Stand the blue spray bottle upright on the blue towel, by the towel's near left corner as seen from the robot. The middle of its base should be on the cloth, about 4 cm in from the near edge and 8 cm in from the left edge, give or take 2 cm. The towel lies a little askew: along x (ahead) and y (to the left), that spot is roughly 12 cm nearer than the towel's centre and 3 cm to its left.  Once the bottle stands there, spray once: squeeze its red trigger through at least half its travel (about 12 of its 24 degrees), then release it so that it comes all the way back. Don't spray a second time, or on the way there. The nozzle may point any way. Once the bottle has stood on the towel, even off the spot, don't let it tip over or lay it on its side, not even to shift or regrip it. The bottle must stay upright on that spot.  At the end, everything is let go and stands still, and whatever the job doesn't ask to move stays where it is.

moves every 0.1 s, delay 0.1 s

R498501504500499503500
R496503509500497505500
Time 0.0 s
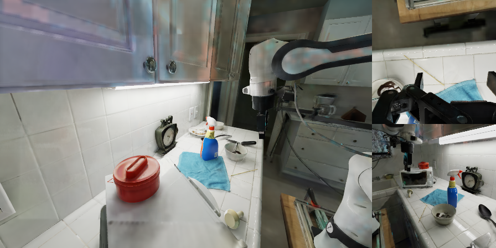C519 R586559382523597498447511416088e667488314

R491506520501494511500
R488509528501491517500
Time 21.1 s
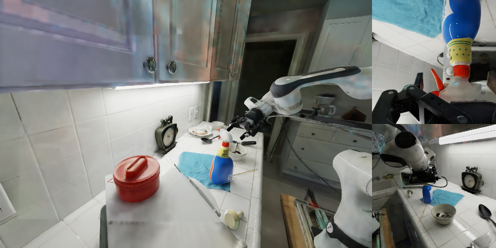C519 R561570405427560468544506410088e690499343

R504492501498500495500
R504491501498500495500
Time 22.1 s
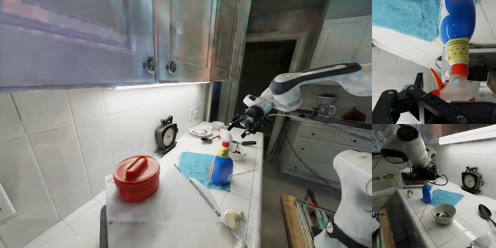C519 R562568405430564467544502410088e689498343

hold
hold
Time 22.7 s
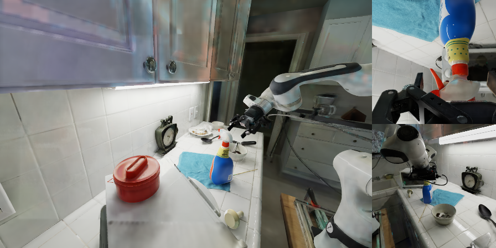C519 R562568405430564467544502410088e689498343

hold
hold
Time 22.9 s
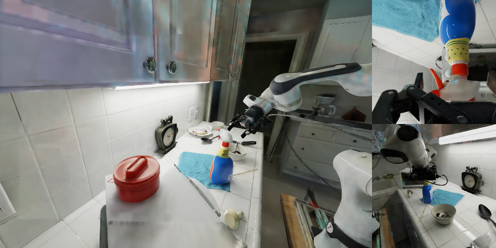C519 R562568405430564467544502410088e689498343

hold
hold
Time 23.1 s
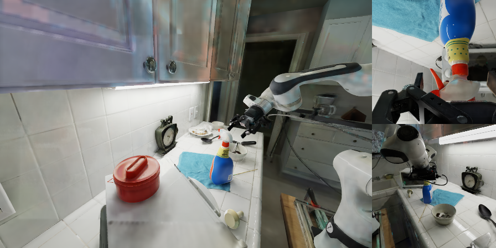C519 R562568405430564467544502410088e689498343

done
